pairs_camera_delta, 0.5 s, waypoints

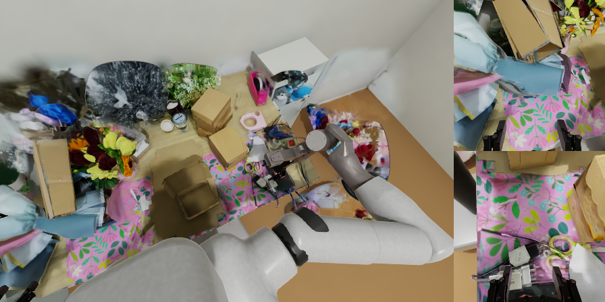R 172 86 793, -50 48 72, -31 -88 37, 57. L -550 364 501, -10 -50 86, 99 -14 3, 70. Camera 861, 0 -42 -91

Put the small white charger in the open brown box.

R: position x=-5 y=+33 z=+17 rotation rx=+0.0 ry=-0.9 rz=-12.2 grip=-1
